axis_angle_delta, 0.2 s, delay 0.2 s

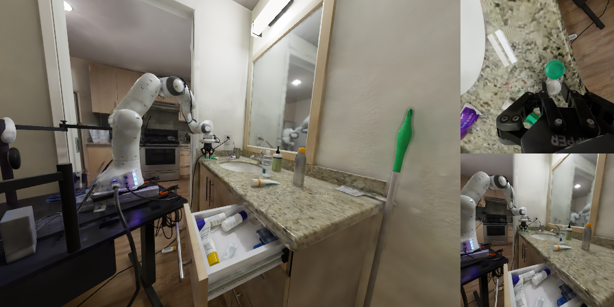R -54 633 25, 1 0 -100, -81 -59 -1, 32. Camera 829 -219 232, -58 80 -13, 80 59 5

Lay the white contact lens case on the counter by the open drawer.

position: 6.1 -2.5 4.5; rotation: 0.00 0.21 -0.98 2.2; gripper: 0.0
